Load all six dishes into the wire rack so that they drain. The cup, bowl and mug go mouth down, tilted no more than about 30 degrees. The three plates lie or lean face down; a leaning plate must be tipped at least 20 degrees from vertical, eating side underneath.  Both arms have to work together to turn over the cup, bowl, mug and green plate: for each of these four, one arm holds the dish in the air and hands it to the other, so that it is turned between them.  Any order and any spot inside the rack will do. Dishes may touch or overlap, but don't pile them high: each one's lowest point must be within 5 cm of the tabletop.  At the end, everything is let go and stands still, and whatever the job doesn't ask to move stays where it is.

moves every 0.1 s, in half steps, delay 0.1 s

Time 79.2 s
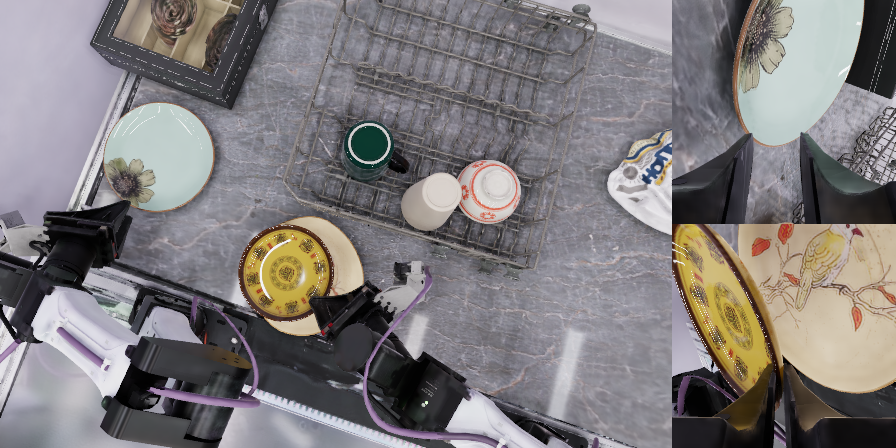C584 R492693244459566562554573458004 L410701281502565576521425563028

R497498505
R499500504
R501504504
R503506501
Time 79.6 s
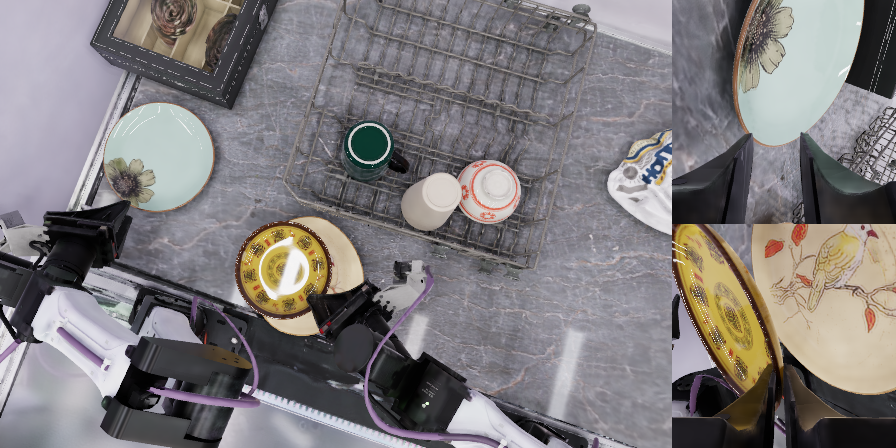C584 R491692245458565564552575459004 L410701281502565576521425563028

R504508499
R504510499
R504510499
R503510497
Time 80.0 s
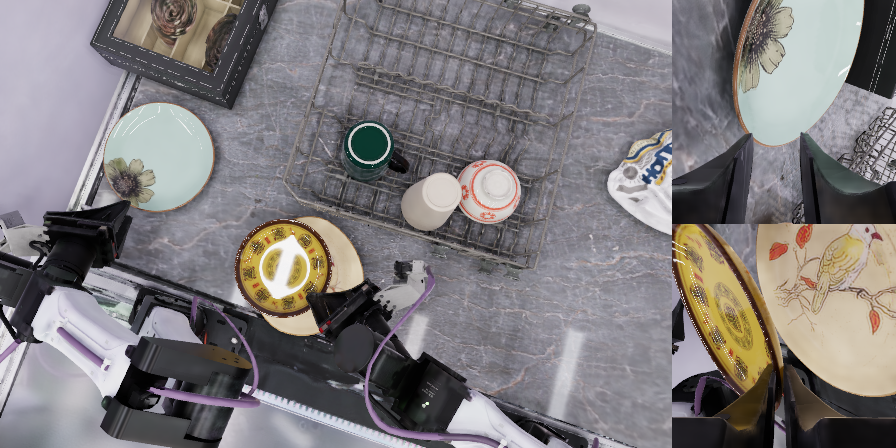C584 R491691245458564565551575459004 L410701281502565576520425563028

R503510497
R511506501502492487496
R518502504509484476496
R528480520517474463496
R536456537526466453496
R546420562535460446496
R553400575541454440496
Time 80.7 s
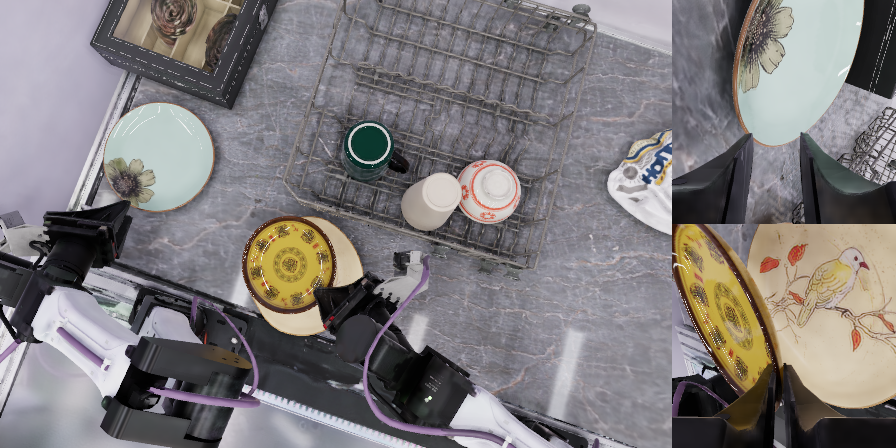C584 R494689249462565566564570468004 L410701281502565576520425563028

R566398583540450432496
R574402589536448426496
R582416593532448420496
R584432598526450415496
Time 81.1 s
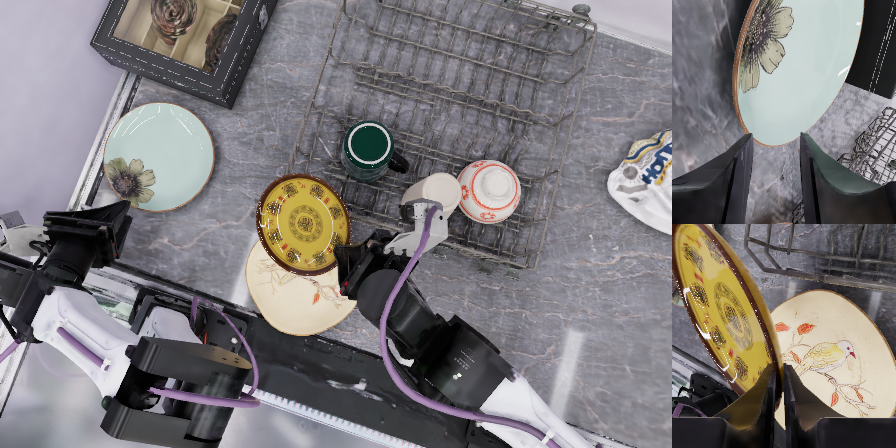C584 R502671265467559574583555494004 L410701281502565576520425563028

R580456600522450410496
R579470598517450408496
R576474595517450408496
R574468593518450409496
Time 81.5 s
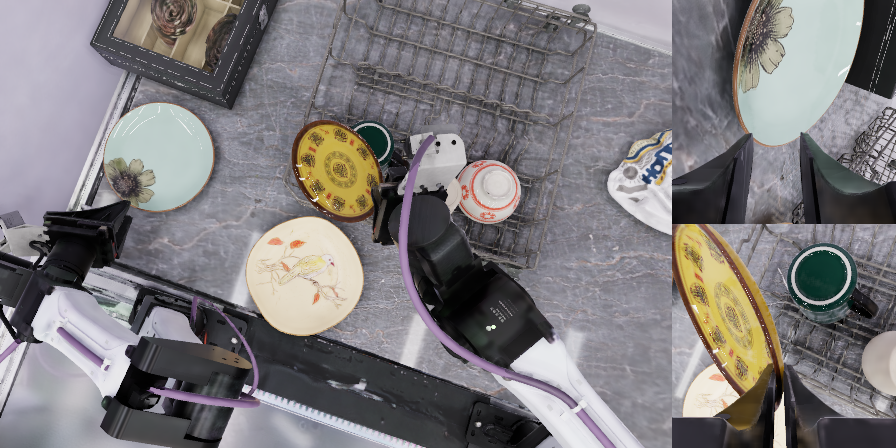C584 R514660283476557578597521514004 L410701281502565576520425563028

R569468593519450411496
R567472593517452412496
R566480596514454411496
R565488598514456409496
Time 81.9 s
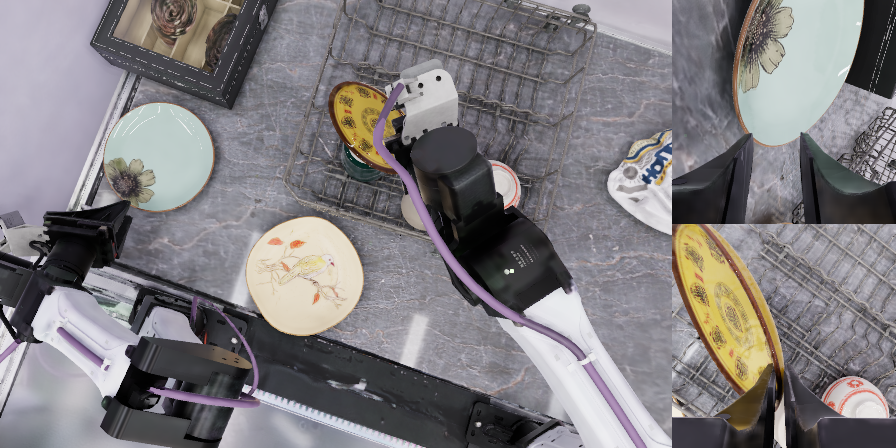C584 R524653299483556581593482532004 L410701281502565576520425563028

R564496601512456410496
R566502602511458408496
R566506607511460408496
R565508611514462409496
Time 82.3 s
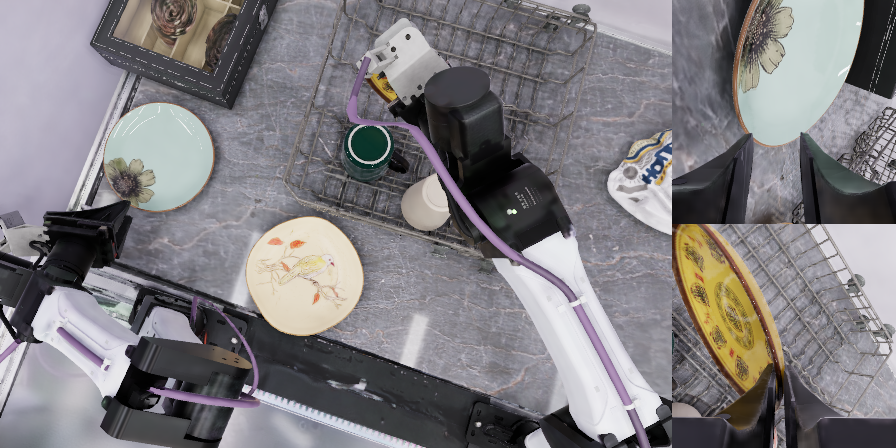C584 R533652315490554583572447544004 L410701281502565576520425563028

R561510610515464413496
R554506610517468418496
R543512597517472433496
R535518585519476445496
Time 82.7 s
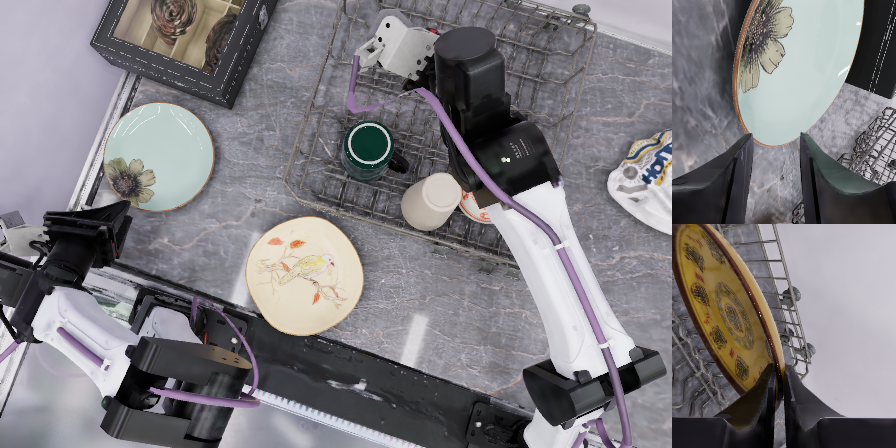C584 R542658330498553585540423550004 L410701281502565576520425563028

R524540557514482461496
R515564539509486471496
R507582521502492480496
R504574511500494487496
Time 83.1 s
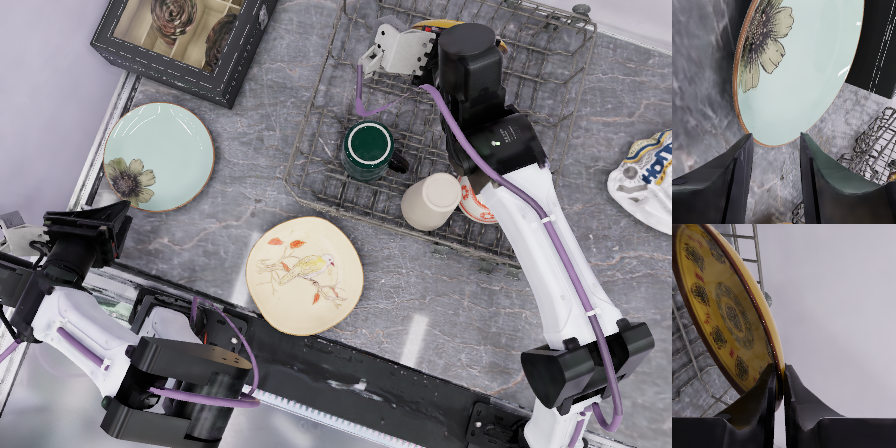C584 R546666338501550587521415549004 L410701281502565576520425563028

R501544510504496494496
R501528510505496496496
R501512510505496496496
R501502508
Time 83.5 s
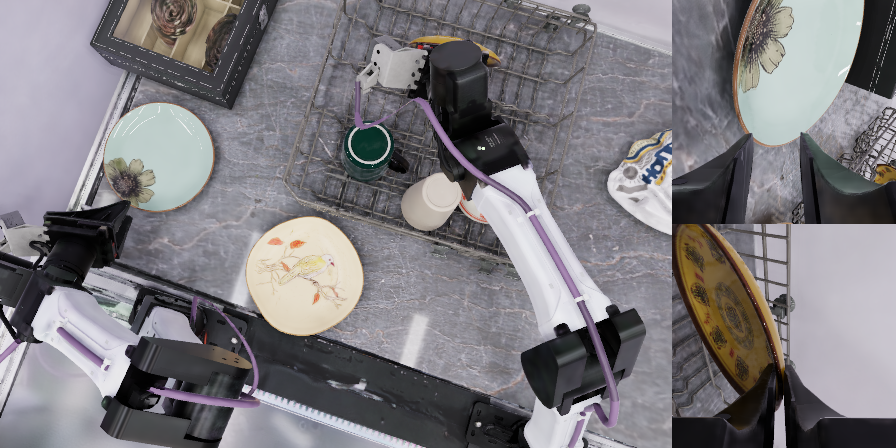C584 R546674338501551586518415550004 L410701281502565576520425563028

R503500508
R504502505
R503504503
R503506503
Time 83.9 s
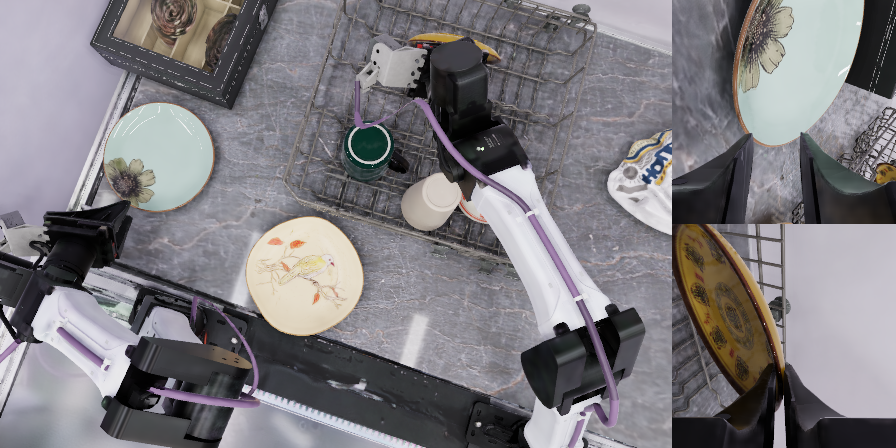C584 R546674338501549587518414548004 L410701281502565576520425563028

R503506503
R503506501
R503506501
R502506499
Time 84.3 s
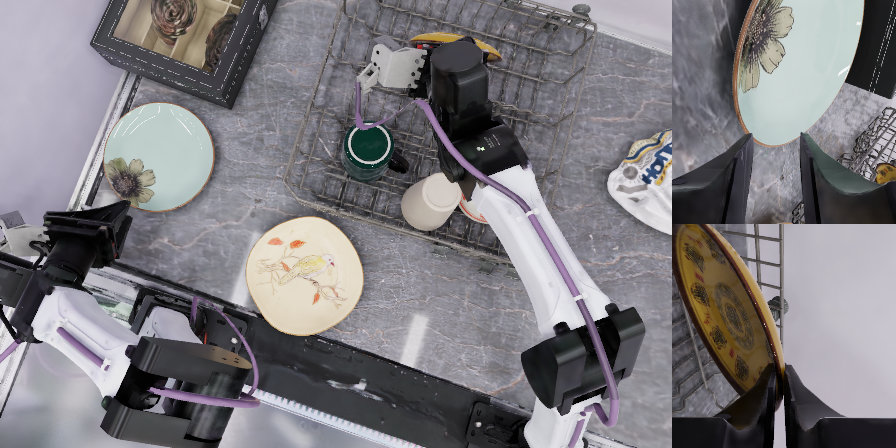C584 R547674338501549587516414548004 L410701281502565576520425563028

R500502500
hold
R496498501
hold
R496498501
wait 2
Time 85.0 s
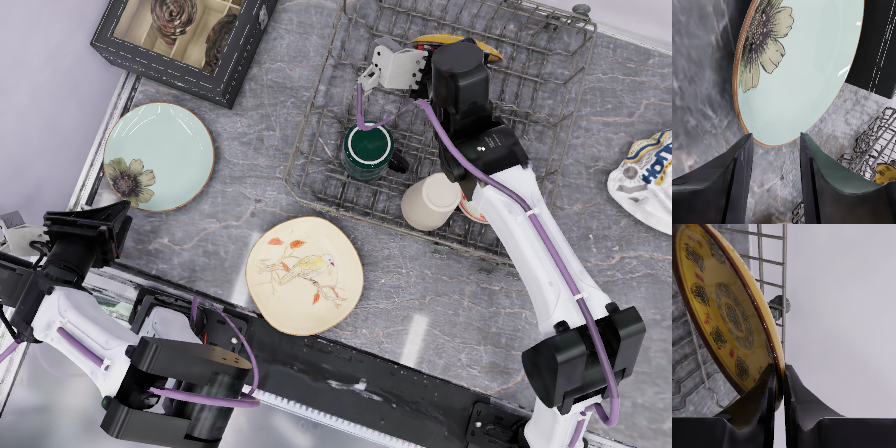C584 R547675338501550587516414549004 L410701281502565576520425563028

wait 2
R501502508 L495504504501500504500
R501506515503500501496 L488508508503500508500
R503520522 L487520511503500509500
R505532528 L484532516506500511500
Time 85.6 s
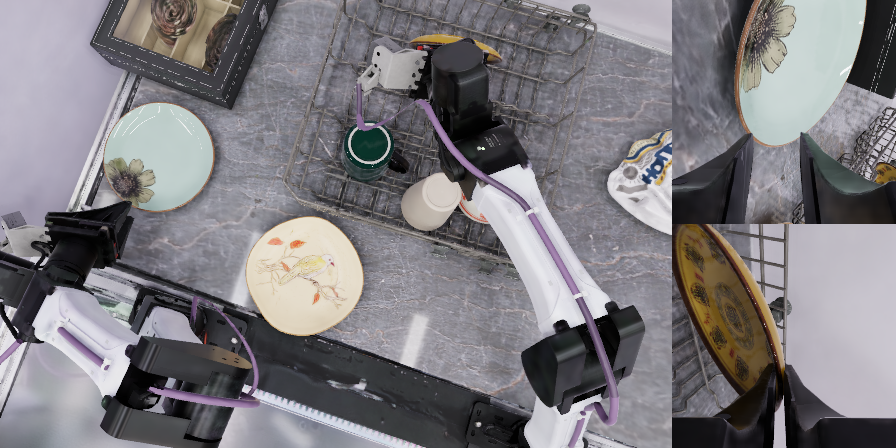C584 R547676339501550587516414549004 L410702281502565576520425563028

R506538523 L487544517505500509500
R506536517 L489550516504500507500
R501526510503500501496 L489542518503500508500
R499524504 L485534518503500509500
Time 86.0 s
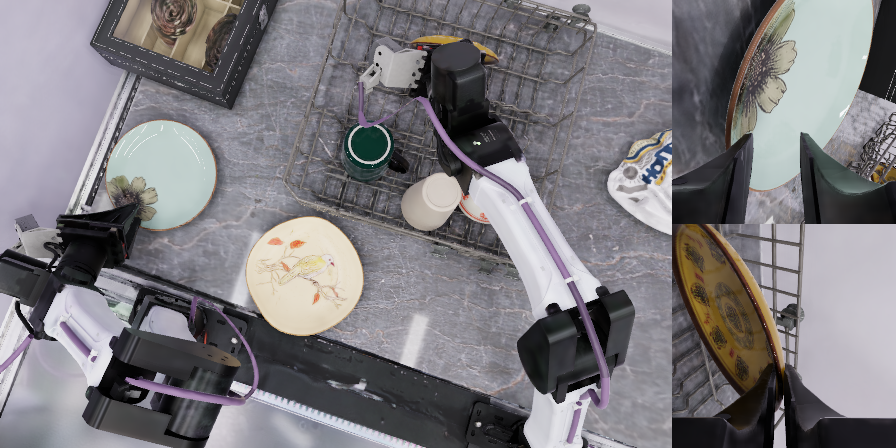C584 R548681341501550587516414549004 L410710281502565576518425563028

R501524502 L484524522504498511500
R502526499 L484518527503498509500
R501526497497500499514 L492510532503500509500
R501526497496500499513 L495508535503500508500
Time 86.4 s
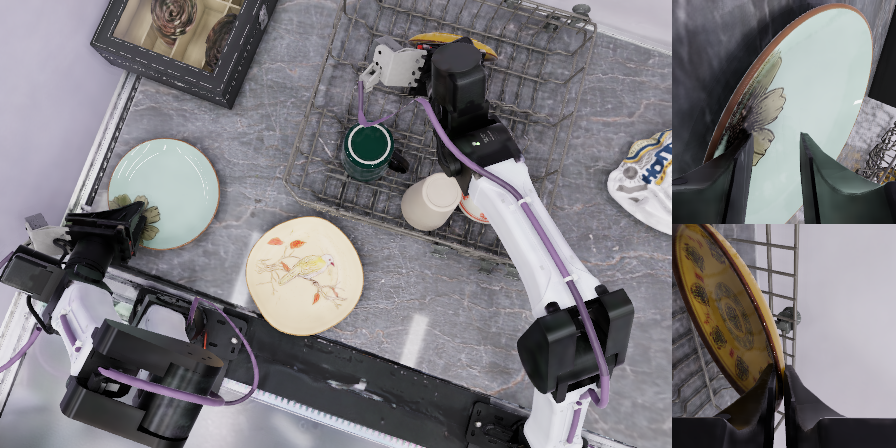C584 R548681342500548588517414547004 L410714283501564577518424563027

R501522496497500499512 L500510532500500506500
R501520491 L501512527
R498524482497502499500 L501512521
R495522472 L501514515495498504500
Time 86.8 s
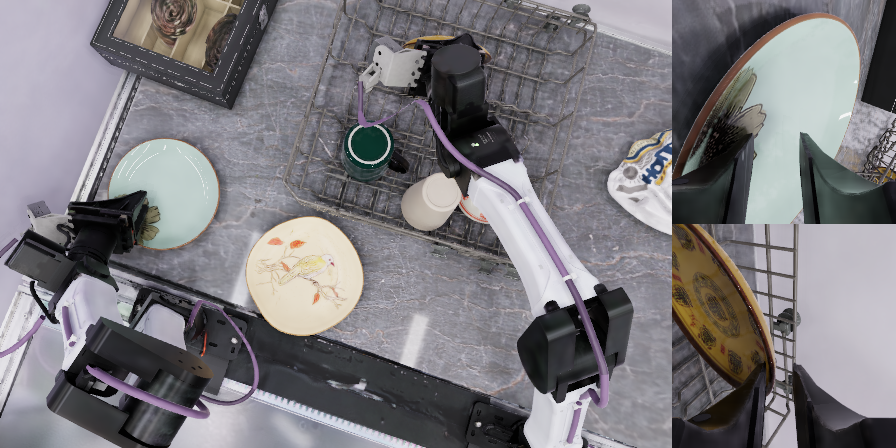C584 R547682342500547588517413547016 L411714288502562578520423561027

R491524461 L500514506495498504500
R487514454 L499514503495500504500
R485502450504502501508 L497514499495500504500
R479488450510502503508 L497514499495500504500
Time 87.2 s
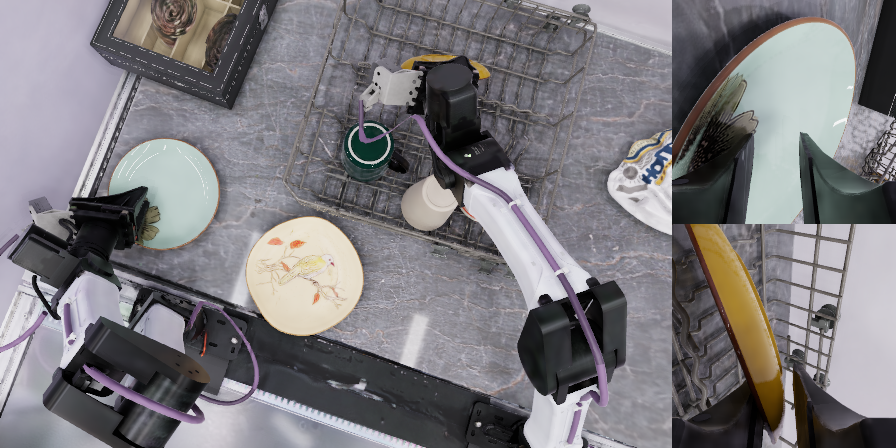C584 R548693337502553585515416552017 L412714289502562578520423561027

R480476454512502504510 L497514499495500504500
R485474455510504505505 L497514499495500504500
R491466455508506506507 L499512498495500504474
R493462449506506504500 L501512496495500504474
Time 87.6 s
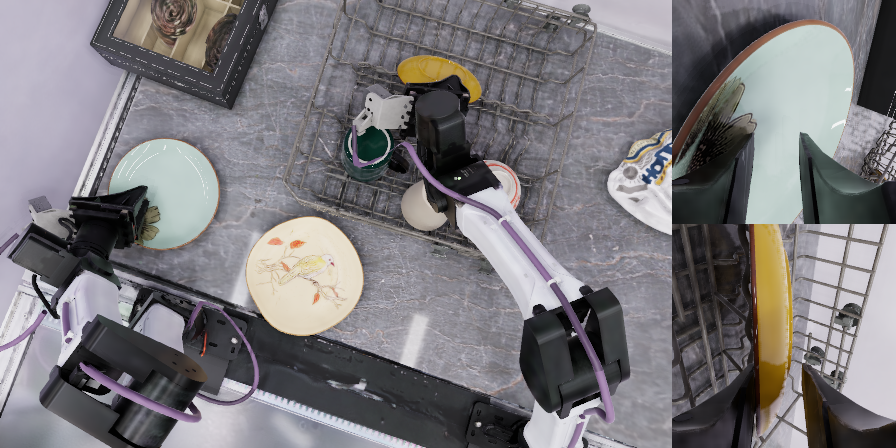C584 R546697330501553585513416553028 L411714289501562578520423561022

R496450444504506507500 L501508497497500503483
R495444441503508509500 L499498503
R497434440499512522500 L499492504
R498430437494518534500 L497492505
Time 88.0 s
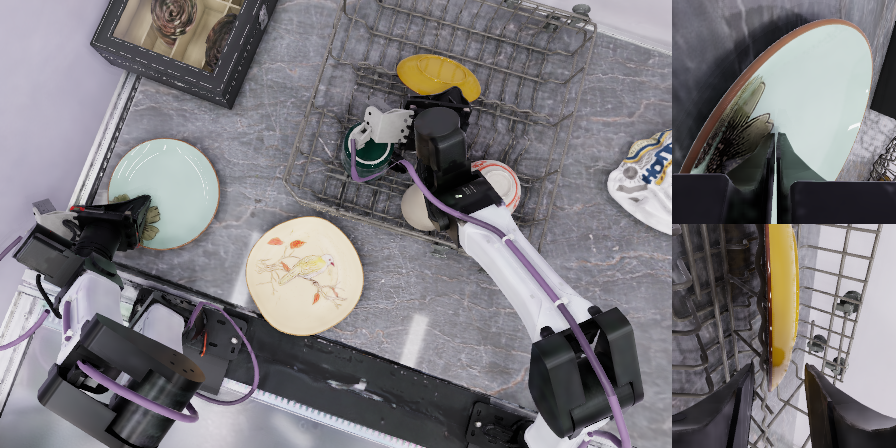C584 R545693324500552585515416552031 L412717288500565576520425564000

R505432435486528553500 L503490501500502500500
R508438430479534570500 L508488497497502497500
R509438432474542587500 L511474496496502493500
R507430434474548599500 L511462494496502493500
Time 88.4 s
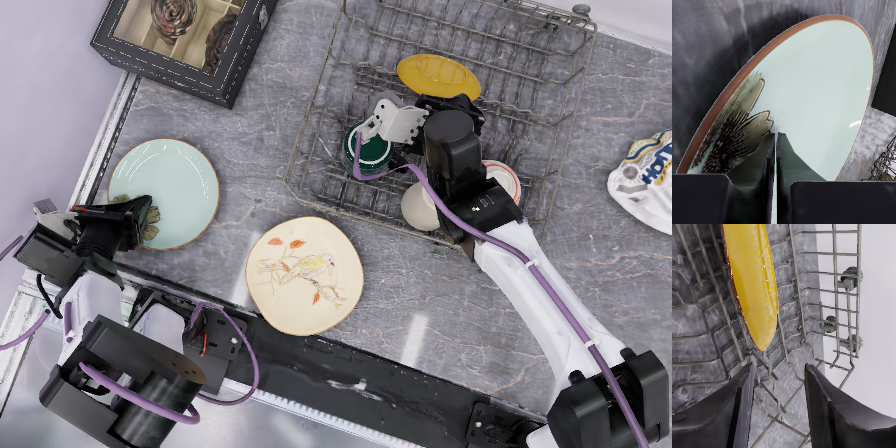C584 R545684317498555584539423551031 L412717288501565576520426564000

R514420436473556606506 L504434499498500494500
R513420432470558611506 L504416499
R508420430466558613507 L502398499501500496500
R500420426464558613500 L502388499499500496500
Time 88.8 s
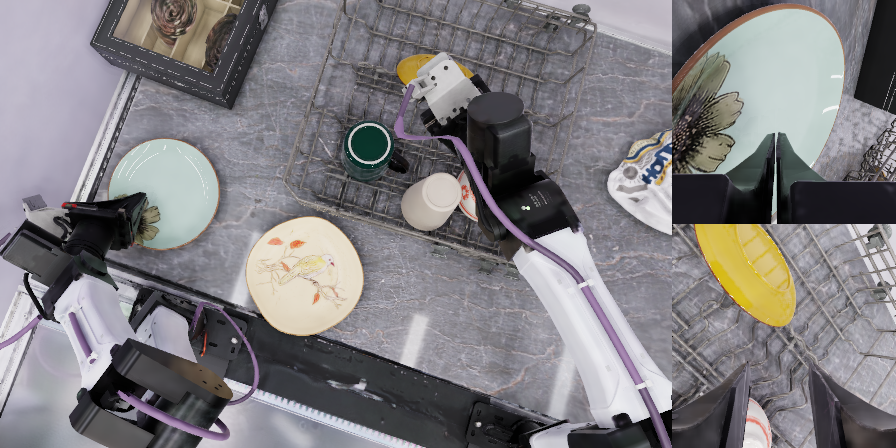C584 R548673313491559580580456541037 L412707288501565576521426564000

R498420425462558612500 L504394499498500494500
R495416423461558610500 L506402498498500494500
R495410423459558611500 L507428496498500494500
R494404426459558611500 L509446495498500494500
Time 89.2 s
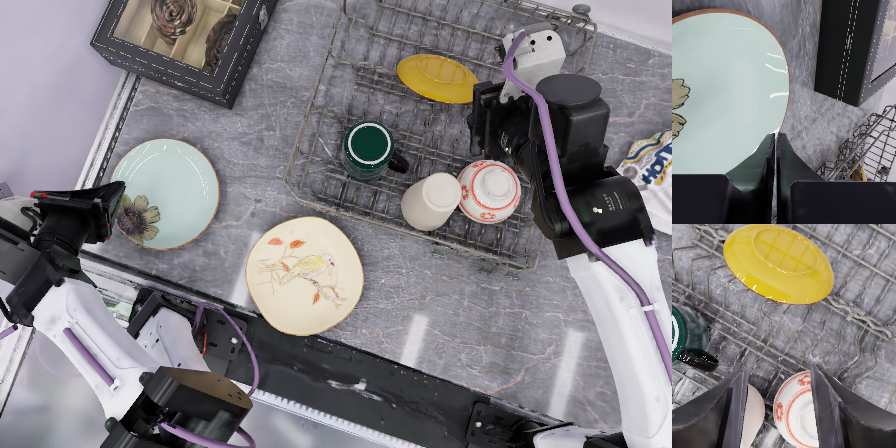C584 R550661307483563576598506518039 L410691290499564577523425562000

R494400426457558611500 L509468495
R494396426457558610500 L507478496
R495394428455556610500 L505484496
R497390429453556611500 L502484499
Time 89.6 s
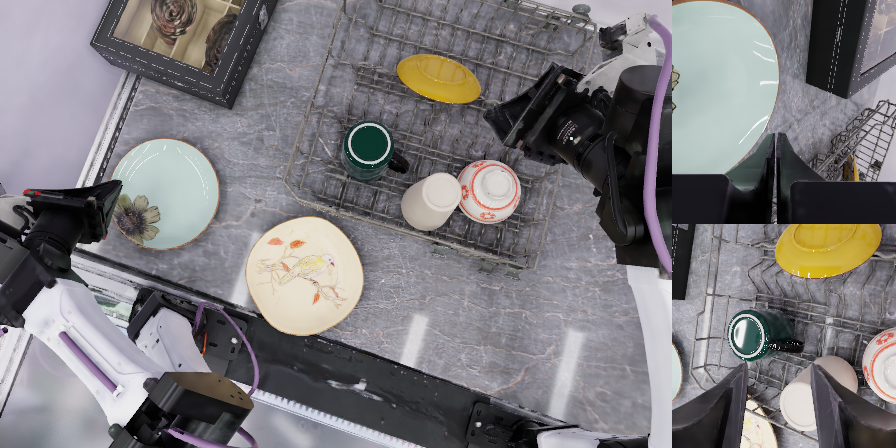C584 R552648302473563573584553486039 L411688289501565576521426564000

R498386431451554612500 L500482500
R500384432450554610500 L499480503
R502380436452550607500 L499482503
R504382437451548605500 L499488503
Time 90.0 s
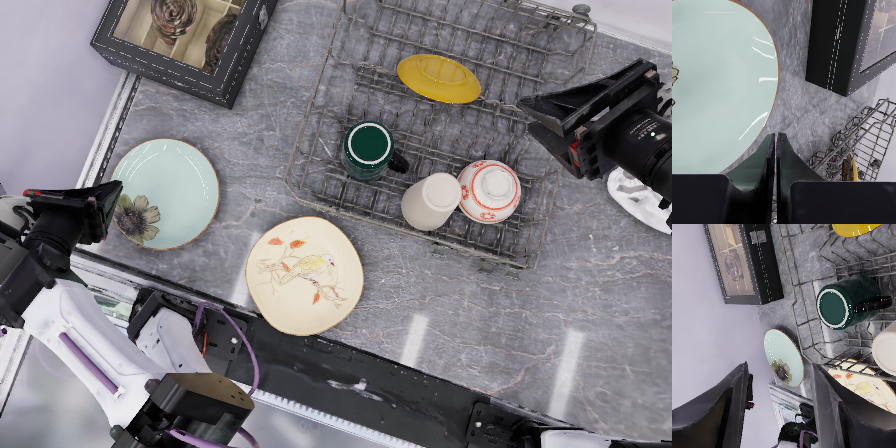C584 R556633298463560571542579456039 L411687289501565576522426564000

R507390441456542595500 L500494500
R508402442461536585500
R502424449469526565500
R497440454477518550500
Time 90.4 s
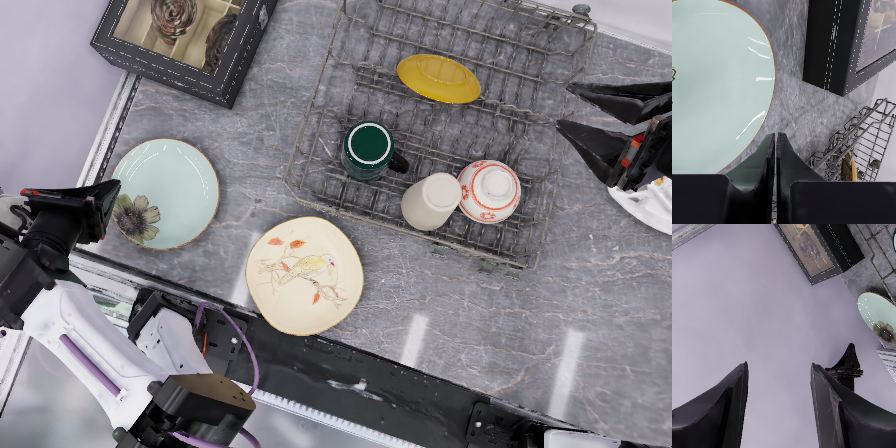C584 R560619295455554571496579438039 L411686289501565576522426563000

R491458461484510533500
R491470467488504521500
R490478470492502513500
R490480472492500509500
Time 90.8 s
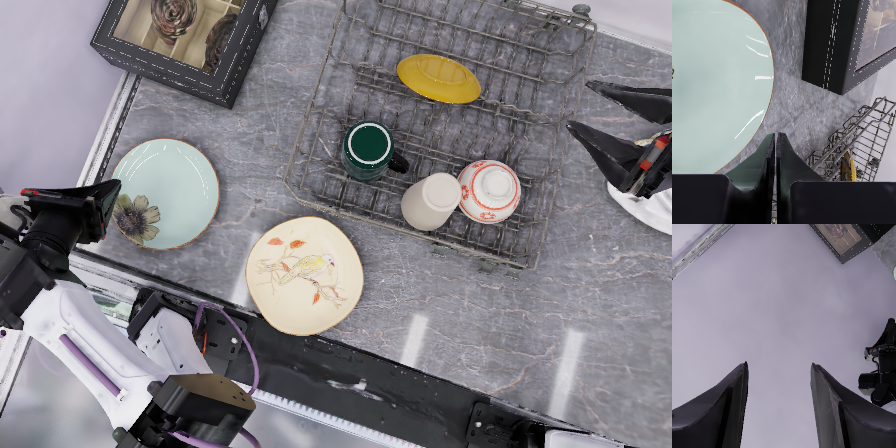C584 R560615293452551571481573435039 L412686289501565576522425563000

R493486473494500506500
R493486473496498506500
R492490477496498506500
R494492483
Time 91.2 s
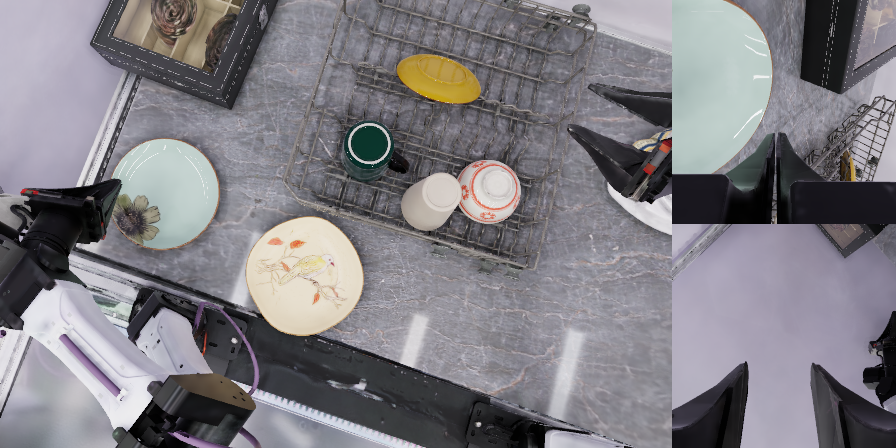C584 R560613291451551570479572433039 L412686289501564576522425563000

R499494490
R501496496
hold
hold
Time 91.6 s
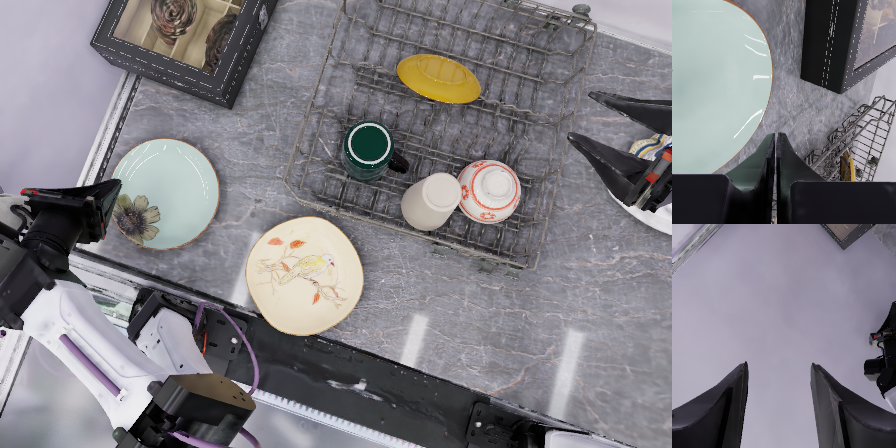C584 R559613289450551569479570432039 L412686289501564576522425563000

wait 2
L513512481499508503500
L525524462497518503500
L526540439494520502514
L526554421492522501505
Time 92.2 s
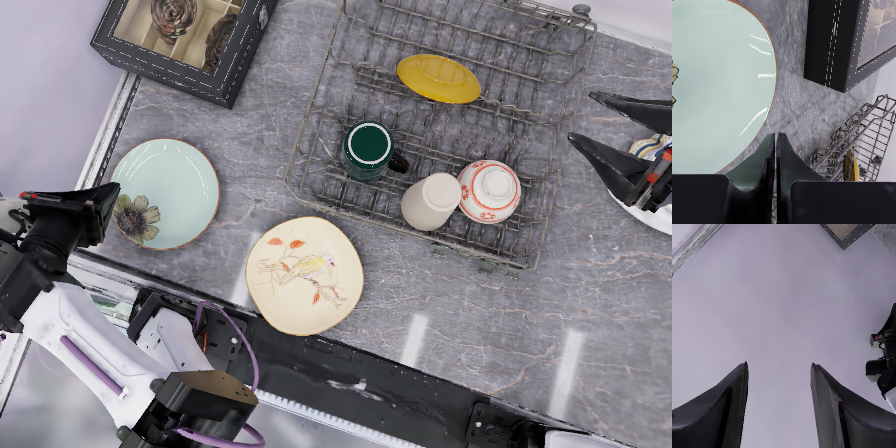C584 R559613289449551569478570432039 L411686287501564576524426562000

L527564417490520497505
L529564423491520492505
L531558435492518488512
L531550447496516487509
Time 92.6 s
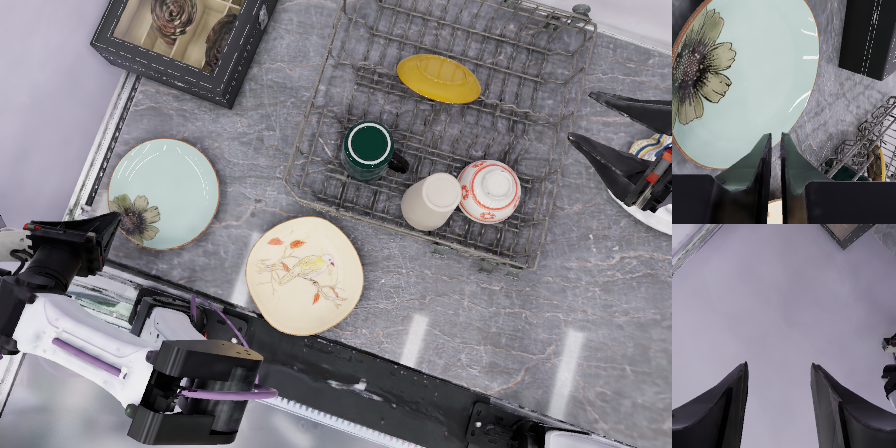C584 R559613289449551569478570432039 L409692276502568574526429565009

L530540458496514489500
L531534466498512488500
L530526475500512487500
L529524480500508487513
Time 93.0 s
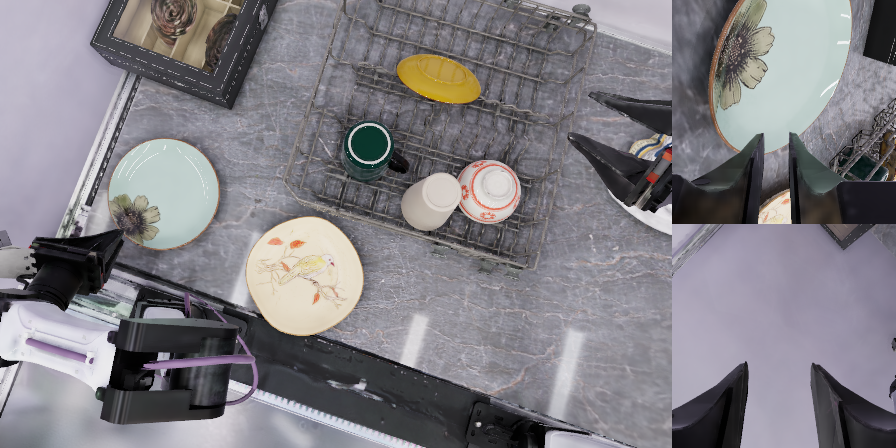C584 R559613289449551569478570432039 L408697269505570572526430566013

L530520482501508485513
L528518484502506487510
L526518485501504485500
L526516485501504485500
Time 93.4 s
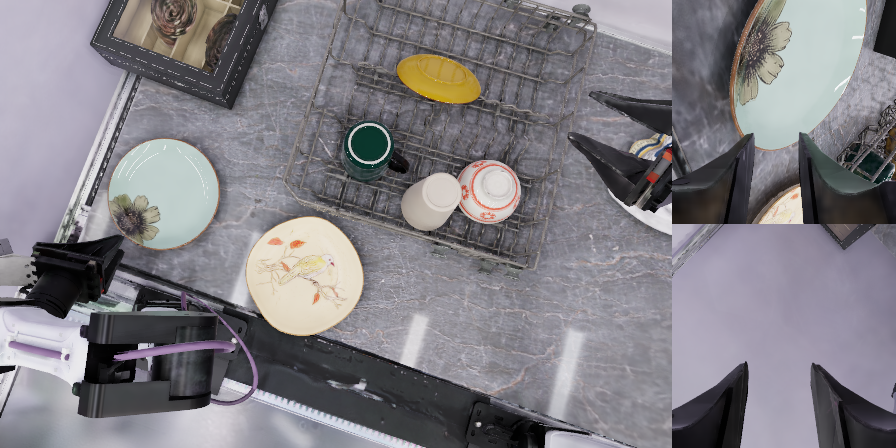C584 R559612289450551569478570432039 L408700266507570571526430566026

L528512490502504487500
L530508494502504487500
L529506499501504489500
L530504501501504489500
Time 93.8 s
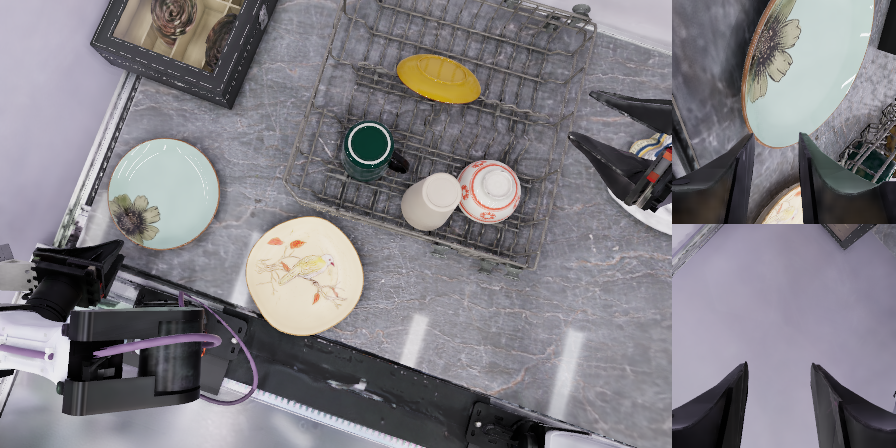C584 R559612289450551570479571432039 L407701265508570571525429566026

L530504501500502487500
L530504501500502487500
L528504501501502489500
L522504501501502491500
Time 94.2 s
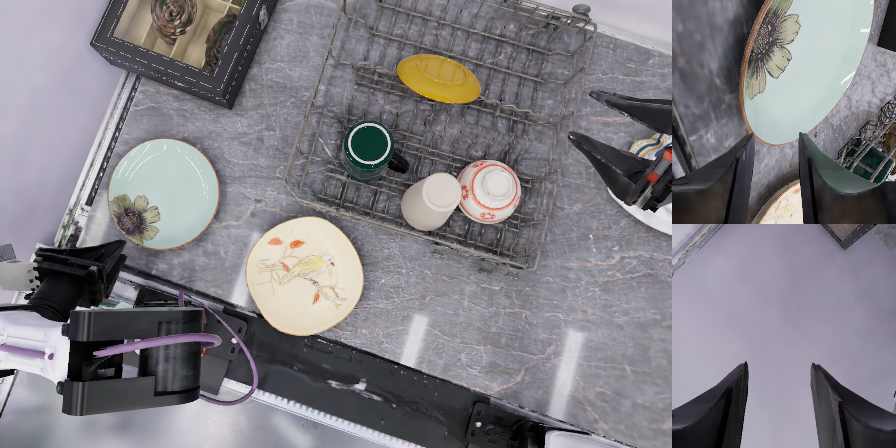C584 R559612289450551570479571432039 L409701265510570571523429566026

L513502502
L504500501
hold
hold
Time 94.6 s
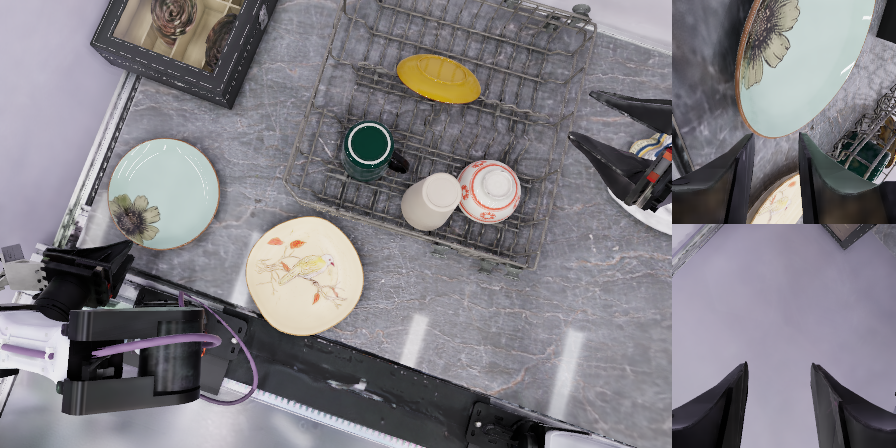C584 R559612289450551570479571432039 L411702265513569571522428566026

hold
hold
R484500510504496501500 L495506504501500504500
R470496517510492499500 L489514504502500506500
R444502523513486500500 L489528506502500506500
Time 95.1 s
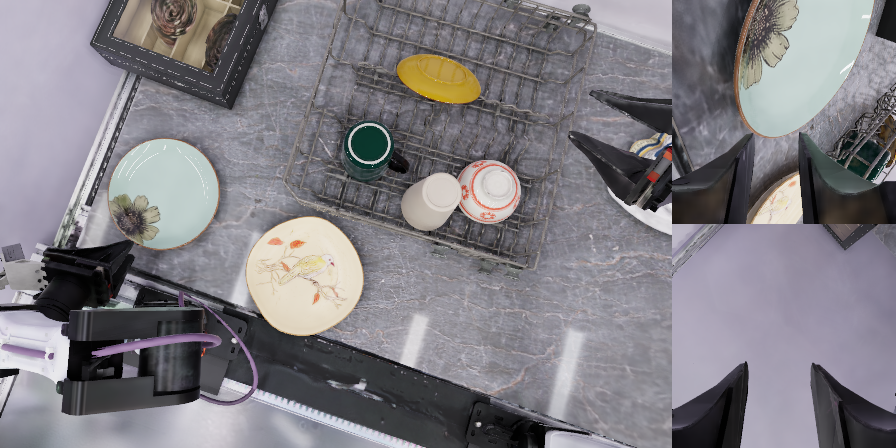C584 R559612290450550570479571433039 L412702265513569571522428566026

R425512528511480501500 L485540507501498508500
R423524528505480503500 L488550508501498508500
R433530527501482502500 L491554510503498508500
R461534528497490503500 L487548511502496506500
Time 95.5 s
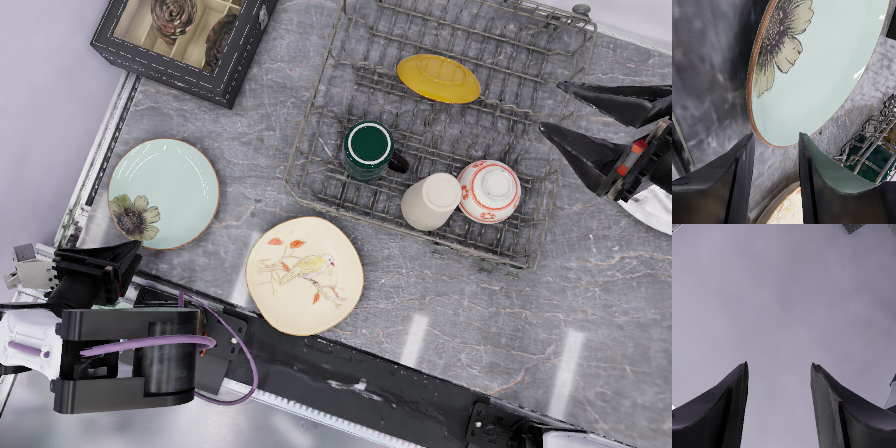C584 R550609291444544570485577438039 L413707265513568572522427565026

R477538527492494503500 L484544510501496504500
R487540523491498503500 L482532515500494506500
R487536519488498502500 L480524517500494506500
R489536516488498502500 L485516524500494506500
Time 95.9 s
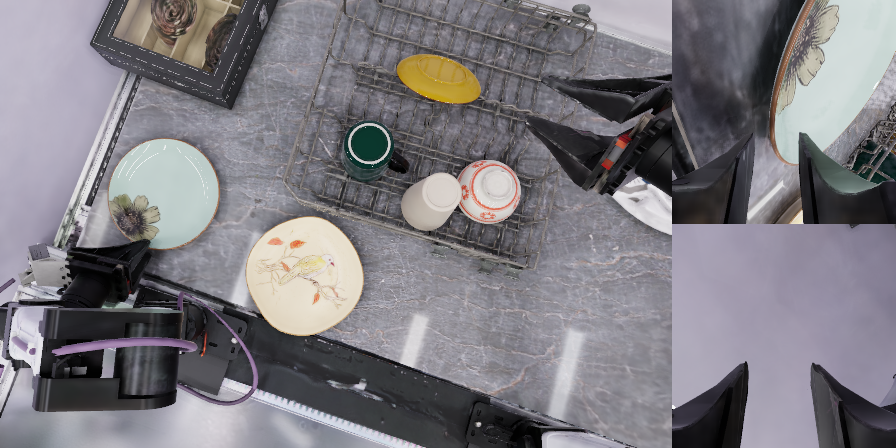C584 R548610292442543569486579440039 L414714266514568572521427565026

R488534515488498502500 L486512528500494506500
R490532514490498501500 L491508530502496506500
R492524509492498503500 L491504529502496506500
R497514505 L487500523502496506500
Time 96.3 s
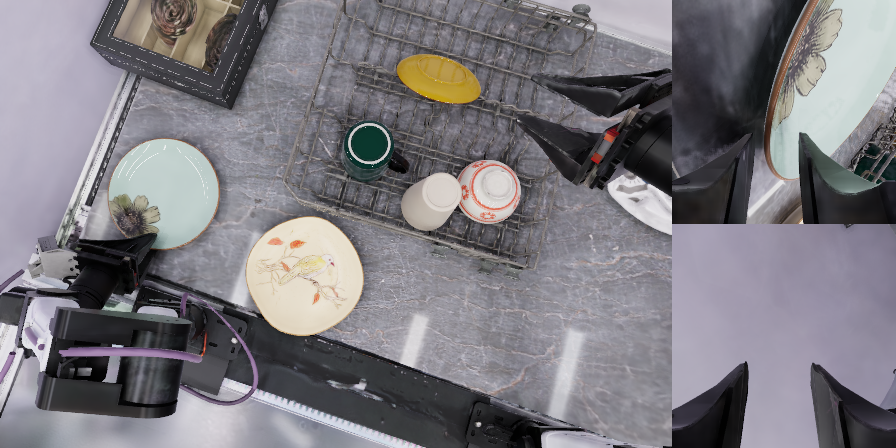C584 R546613294441545567486576437039 L416716270515568571521427565026

L486500520502496506500
R499496498 L484498514502494506500
R499496498 L484500510502494506500
R499496498 L484498508502496506500
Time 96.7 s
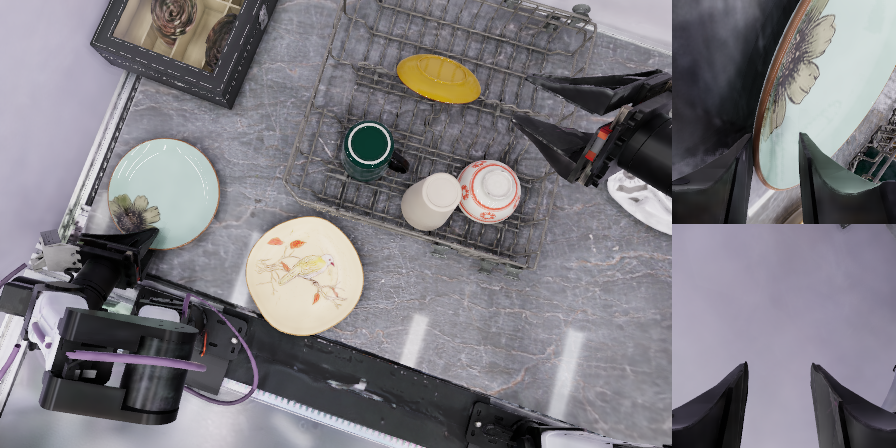C584 R546615295441546566486575436039 L416716272515568572521427565026

R501496497 L485498507500496506500
R499496496 L485498507500496506500
R501496497 L485498507500498506500
L487500504499498504474
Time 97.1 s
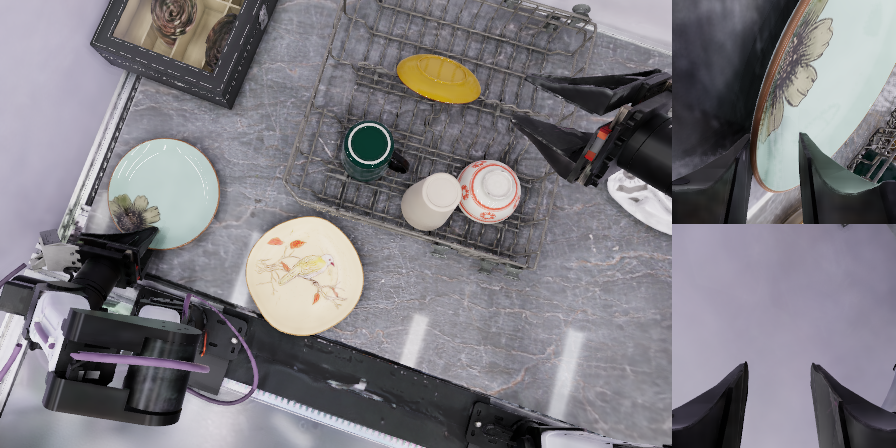C584 R546615295440545566486575436039 L416716272514568572521427565026

L490500501499498503474
L494500500501498502483
L494504496497500503494
L494506496497500503495
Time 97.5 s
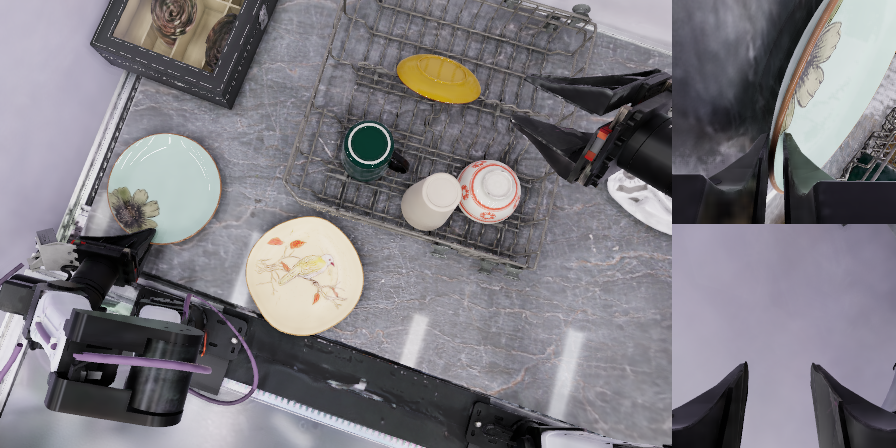C584 R546614295440545566486575436039 L415715273513567573520426564007

L494506496497500503495
L494504496
L494504496
L503498495496502499495
L510490492494502496495
L513472494494502494495
L514452491494502494495
L511426494
L511414496
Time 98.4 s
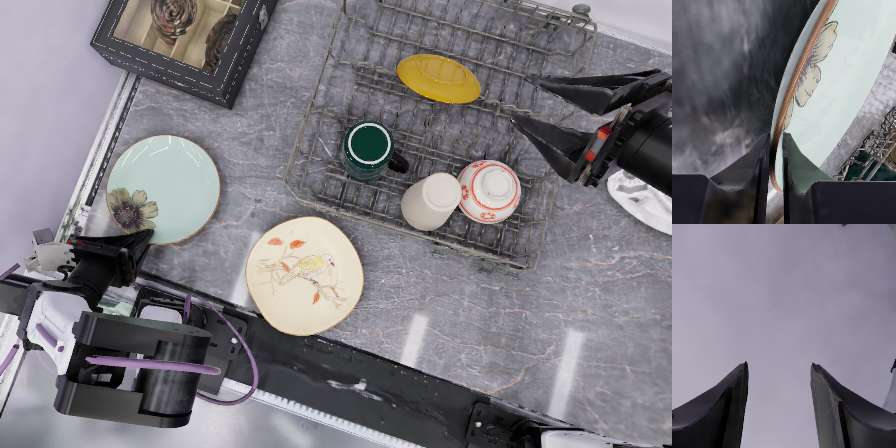C584 R546614295440545566486575436039 L415712272513569571521428566006

L515420499501500491496
L522420507508500487496
L525426511512500485496
L523428513513500487496
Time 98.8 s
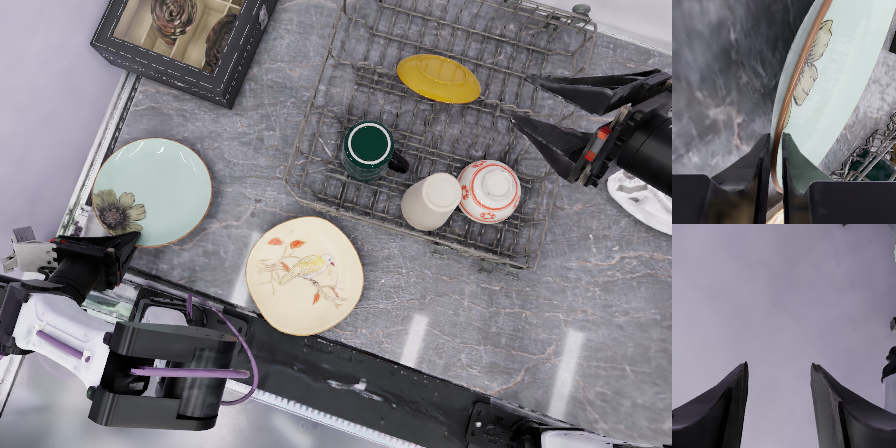C584 R546614295440545566486575436039 L413705270509573567525433570005

L518430515515500489496
L516436516516500490496
L516444516515500489496
L517446518516500490496
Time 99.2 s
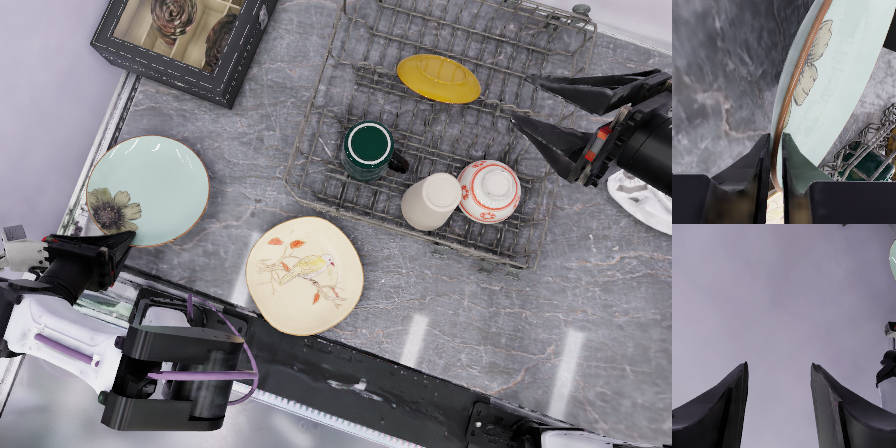C584 R546614295440545566486575436039 L413700270510574567525433570005

L515446518516500490496
L513446519516500492496
L512444517516500492496
L515450518516500492496
